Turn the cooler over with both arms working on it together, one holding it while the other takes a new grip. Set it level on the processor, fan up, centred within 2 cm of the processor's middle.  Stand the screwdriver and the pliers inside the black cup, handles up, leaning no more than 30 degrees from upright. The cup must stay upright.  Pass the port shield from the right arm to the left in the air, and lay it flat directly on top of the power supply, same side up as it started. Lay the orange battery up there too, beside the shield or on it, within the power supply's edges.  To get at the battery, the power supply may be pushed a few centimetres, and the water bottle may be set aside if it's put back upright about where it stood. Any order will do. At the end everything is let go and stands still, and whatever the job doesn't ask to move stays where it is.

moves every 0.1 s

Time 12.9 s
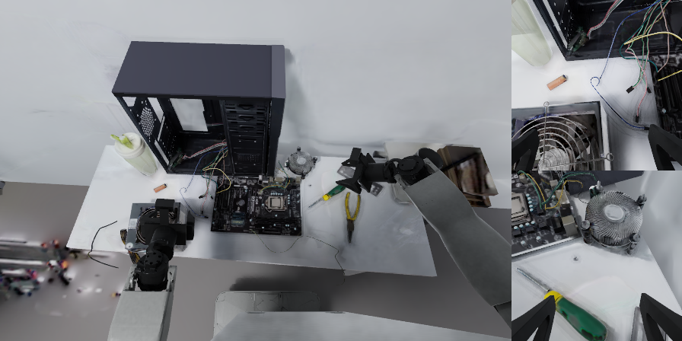C563 R573687340435570530539496592067e631628219 L443676303490560579599516500090e453630152 E500564

R498503518499490499495
R499503512500492499500
R497504517499490499492
R498501514500492500492
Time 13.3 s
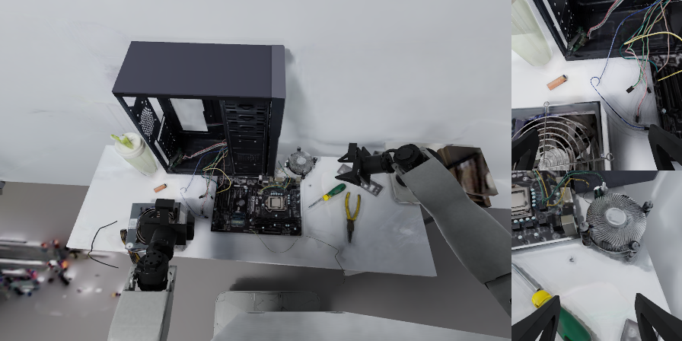C563 R572688344432570522528496596061e630627228 L443676303490560579599516500090e453630152 E500564

R496503519499489499495
R497502514500492499500
R495503518499490499491
R494503518499488500491
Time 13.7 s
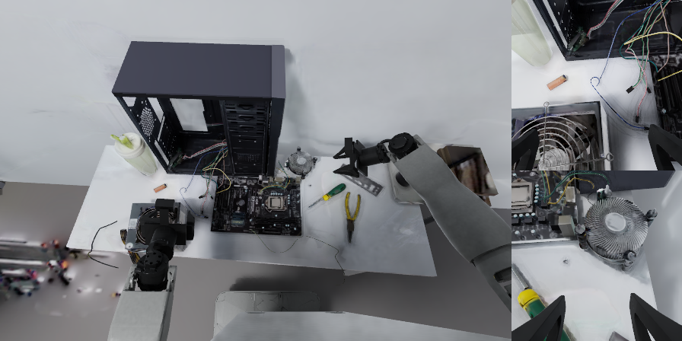C563 R571690349430571509512499599050e626626239 L443676303490560579599516500090e453630152 E500564

R495504519499489500500
R497499515500494500500
R498500510499495500492
R498504507499494499492
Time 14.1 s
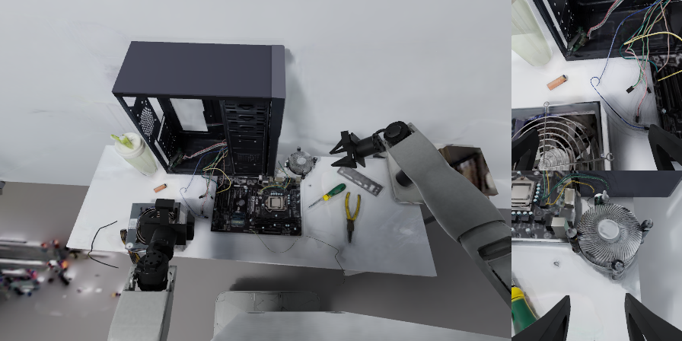C563 R569691355429570502502499600042e621625249 L443676303490560579599516500090e453630152 E500564

R497505507499494499495
R496502508500494500500
R497501509500495500500
R498502508499495499500
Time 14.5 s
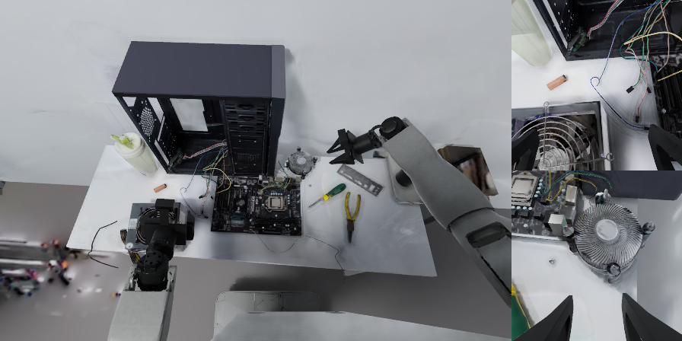C563 R568692357429570496494500600040e618624255 L443676303490560579599516500090e453630152 E500564

R498502506499495499500
R499501504
R499500502
R501502499
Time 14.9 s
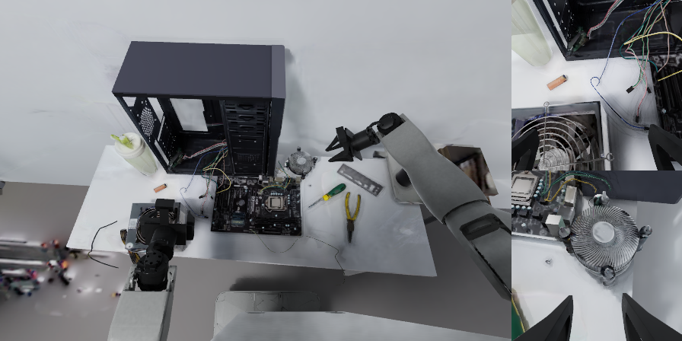C563 R567692359429570494491500600040e616623259 L443676303490560579599516500090e453630152 E500564

R502502498
R501502498
R501501499
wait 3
R495512505500498500500
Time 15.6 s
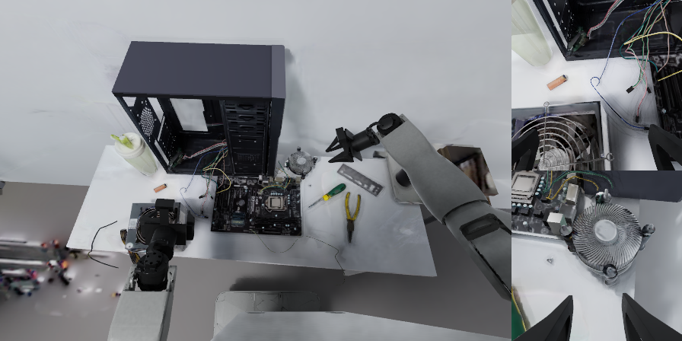C563 R567692359429570493491500600040e616623259 L443676303490560579599516500090e453630152 E500564

R490521509500496500500
R484521512500496500500
R484509509
R487504507
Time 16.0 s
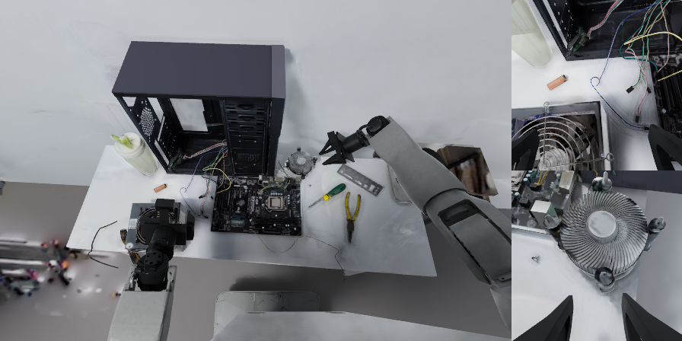C563 R563700361430571489486501599040e607622266 L443676303490560579599516500090e453630152 E500564

R491507504
R493510502
R492509501
R490506501
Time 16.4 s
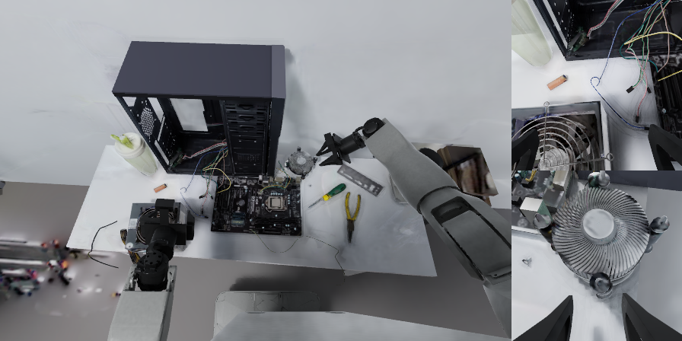C563 R561704361430571489486501599040e604622268 L443676303490560579599516500090e453630152 E500564

R491503503500499501500
R493503503
R493504503
R493504502
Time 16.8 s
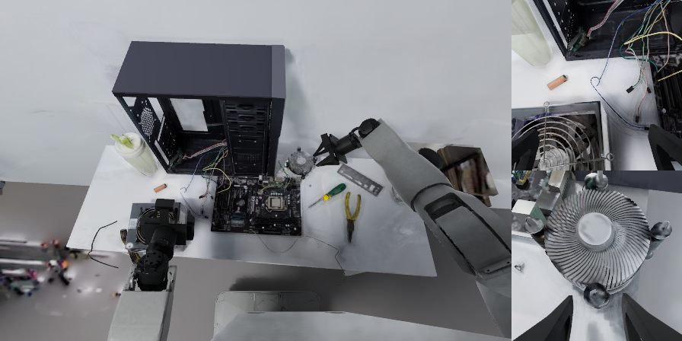C563 R559706362430570489485501599040e601622269 L443676303490560579599516500090e453630152 E500564

R495502501501500500460
R497500501501500500460
R499500501500500500475
R499499501500500501484
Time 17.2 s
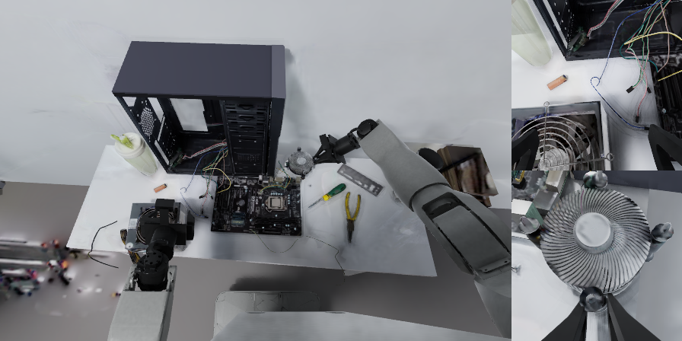C563 R559707362430571489485501599016e600622270 L443676303490560579599516500090e453630152 E500564

R499499501500500501484
R499499501500500500484
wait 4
R501485501 L504498500501502498500
R503470501 L507497499503505496500
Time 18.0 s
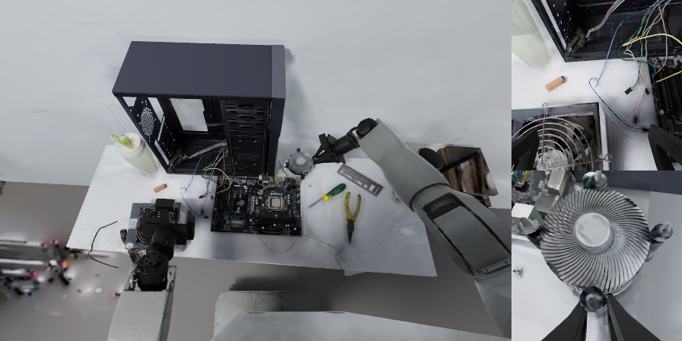C563 R558706362431571488485502599016e600622269 L443676303491560580599515500090e453630152 E500564

R506461501 L508497498503507495500
R510473503 L503499497501505497500
R508475497499502502490 L505498498502505497494
R502469492496503503490 L510496499504507495494
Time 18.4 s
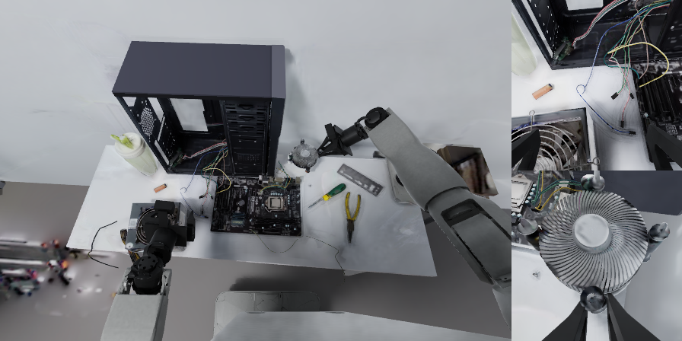C563 R559692362430570488486503599016e608622265 L447674303503556583599507492085e449629151 E500564

R498472491497502503490 L508497497503506495500
R499480490493505505490 L507498496503507495500
R496482487487509508490 L510497497504509494500
R492483481485509509490 L512497497504510493494
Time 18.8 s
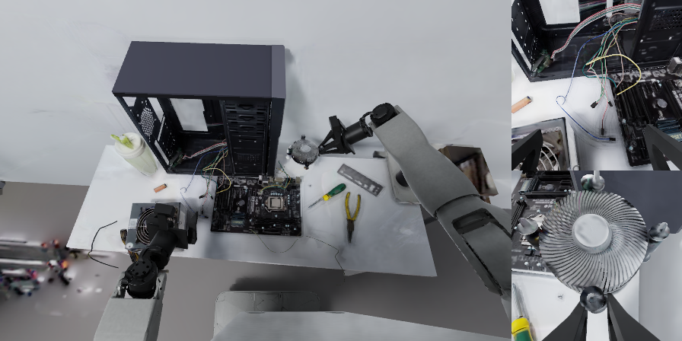C563 R557682358423562486494514599016e612623261 L451672303517549585598499481082e445627149 E500564

R489487478485509509490 L510497497504510493494
R488487477484509509490 L511496497504510493494
R489487477484509509490e512505481 L511497496504510493500
R489486477485509510490e513504480 L511497496505510493495
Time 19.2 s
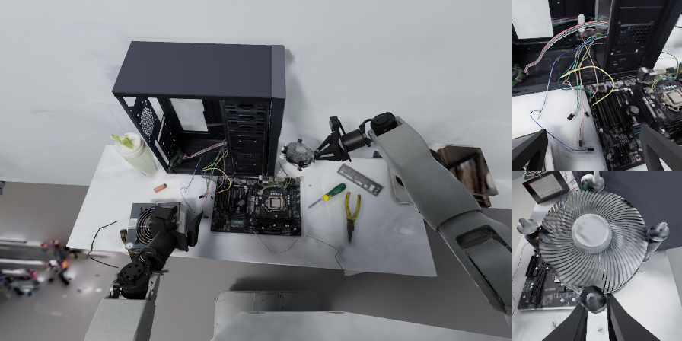C563 R552677351415550485503533594016e613626254 L456670302532542585595491469075e441626149 E500564

R493485479485509509490 L510497496505509493500e493499502
R493485479485509509490 L510497497504509493495e494500503
R489486477485509509490 L511496498504509493500
R487487476485508509490 L512496498505510493500
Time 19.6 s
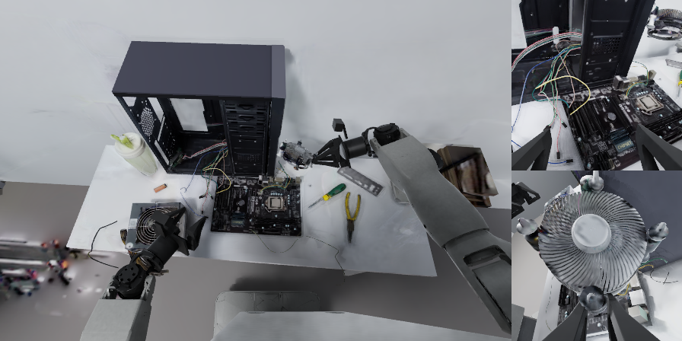C563 R548671343408537488510553584016e616629246 L461668300547532582588483456069e438626150 E500564

R487486476484508510490 L512495500505510493500
R487485476484509510490 L512495500505510493494
R485484477485509510490e499510468 L513494500505510492494
R484484476485508511490e498510467 L512495499505510492494
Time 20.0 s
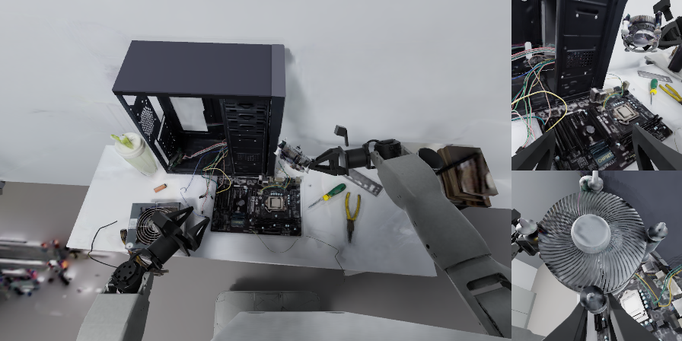C563 R543665334403522495513573567016e615634232 L466665299563518576578477441062e434627153 E500564

R485485475485508511490 L512495499505510493500
R487484477485509511490 L512495500505510493500
R485484476485509511490 L513494500505510493500
R483485474484508511490e487510461 L512494500506510493494
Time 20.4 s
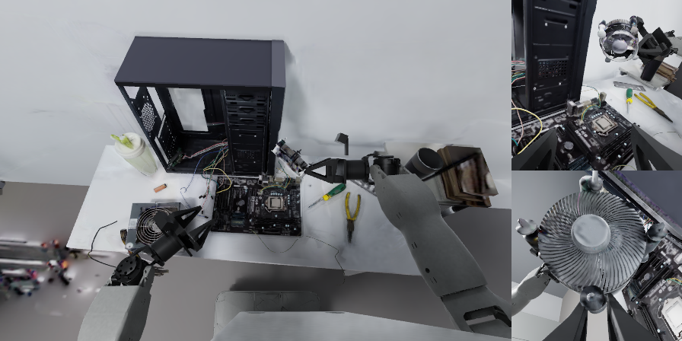C563 R538659328401509506511587548016e610639219 L471663298574505567566474429059e432628158 E500564

R483484474484508511490e495505463 L512494500506510492494
R486483474485508511490 L512495500505509492494
R489482477486508511490 L512495501505509493500
R490483476486508510490e514494468 L512494500505510493495
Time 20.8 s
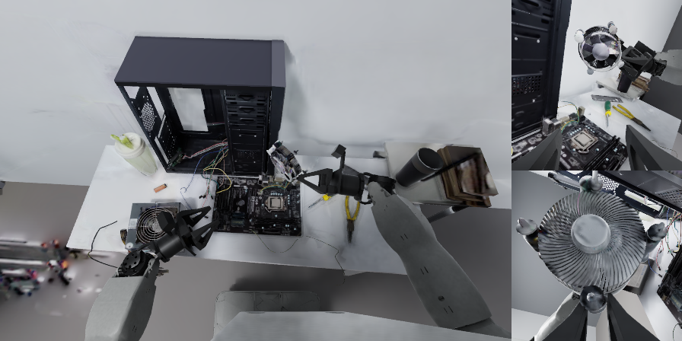C563 R532654320401499517504595530016e610640207 L476661297581493558555473421052e431631162 E500564

R490485476485508509490e507496465 L511494500505510493500
R490483476485508510490 L511494501506510493500
R488483476485509511490 L512495501506510493500
R485481475486509512490e487498459 L512496502505510493494
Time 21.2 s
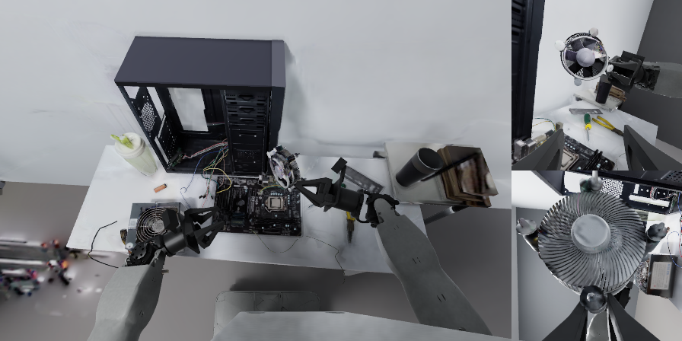C563 R528648312406493532494600506016e607639191 L481659296588479543538474411047e431634170 E500564

R484481474486509513490e498493463 L512495502505509492494
R489484476485508510490 L512495503505509492494
R492483480485509509490 L512496503506509492500
R490482480487509510490e506489471 L520495505504506495500
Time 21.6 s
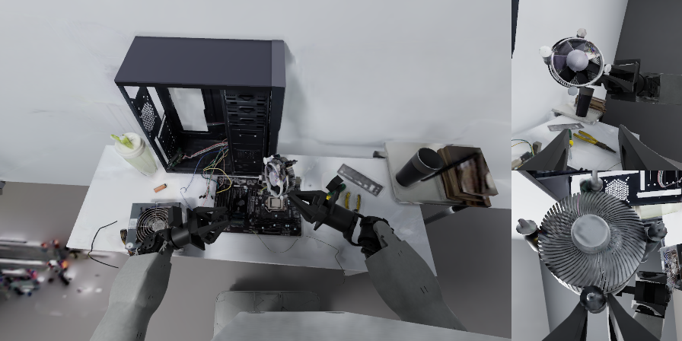C563 R524644305411490544484598489016e605637178 L485658296589467531524477406040e432637177 E500564

R489483482489508510490e511488477 L524495508502503498500
R494490483491504506490 L524494505
R500491491493505504490 L520497505
R497490491495504505490 L516498505
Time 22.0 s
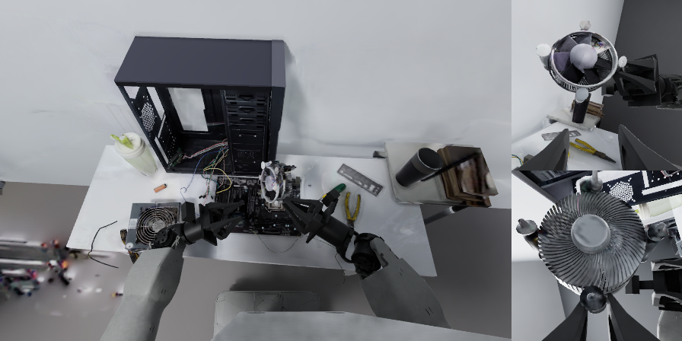C563 R520640299416489553473594477016e606634170 L493656298589465529522478405040e435639181 E500564

R496491493496503505490 L514499504
R497493494497503504490 L511499504
R498493495497502503490 L510499503
R497492495497502503490 L509499503
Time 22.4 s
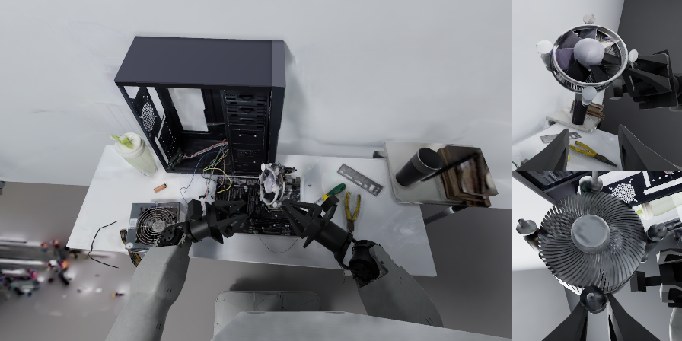C563 R519638297419489557469591473016e604633166 L497656300589465529522478405040e438640182 E500564

R497493495498502503490 L509499503
R497493495498502503490 L509499503
R498494496498501503490 L508499502
R499495498e490500493 L505499501
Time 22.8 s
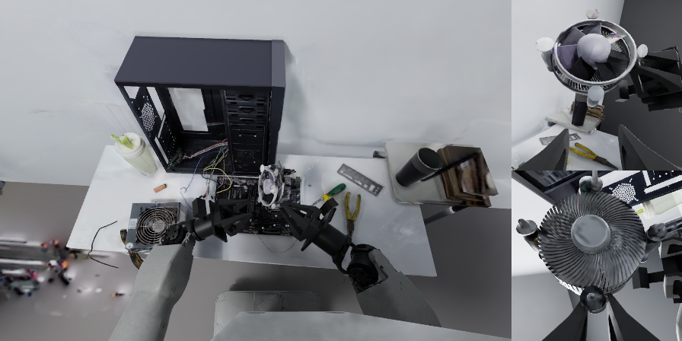C563 R518637295420490559467589470016e602632163 L500656300589465529522478405040e439640182 E500564

R500496499e491500495 L503500500
R500495499 L502500500
R501495499 L502500500
R501496499
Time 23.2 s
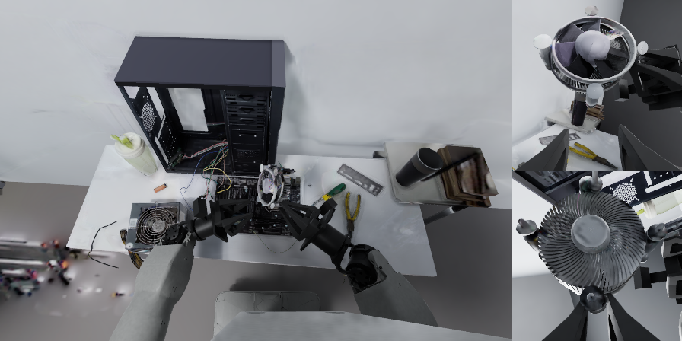C563 R517636296420489560466589470016e600632163 L500656300589465528522478405040e439641182 E500564

R501497499
R501498499
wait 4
L510495503500500500494
L518491504500500500494
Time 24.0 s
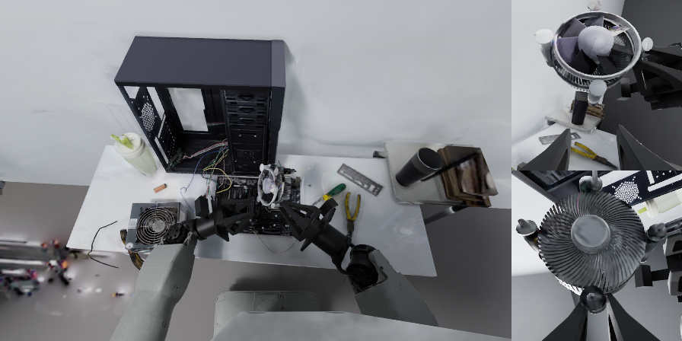C563 R518635295420488559465589471016e600632162 L502655301589466529522478405036e439641183 E500564

L521488504
L512492503
L507496503
L508497503
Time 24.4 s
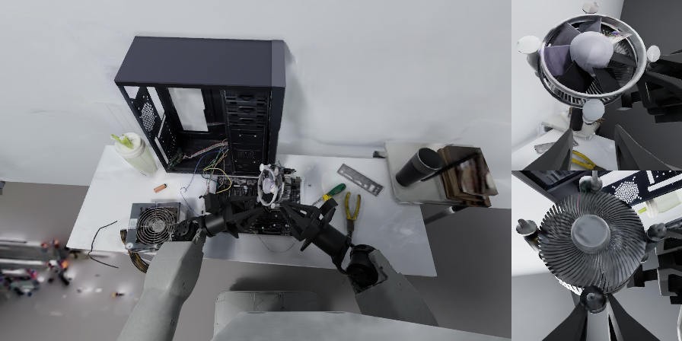C563 R518635295420488559465589471016e600632162 L508652302589465528522478405034e442642184 E500564

L509497503
L509496502
L507496502
L506497502
